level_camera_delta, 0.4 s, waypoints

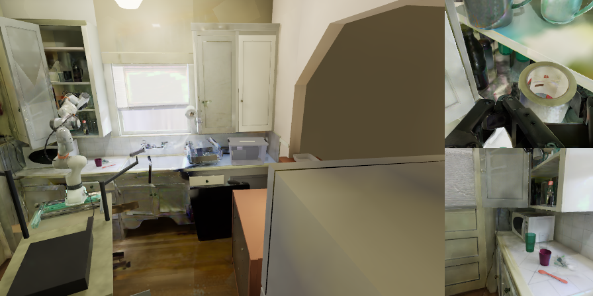R -1535 385 2562, -63 46 63, 70 -3 72, 56. Camera 1061, 0 31 95, 100 0 0

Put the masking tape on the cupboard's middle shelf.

R494462576497515501459
